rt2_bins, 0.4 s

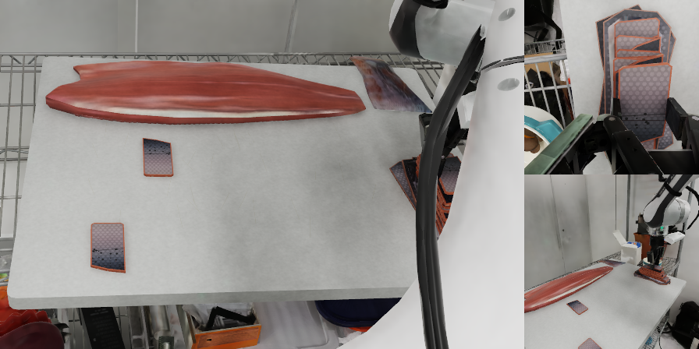R 626 -282 106, -1 -4 -100, 4 100 -4, 45. Camera -126 180 744, 74 -18 -64, -13 -98 13

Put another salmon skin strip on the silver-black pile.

0 129 125 123 128 129 127 239
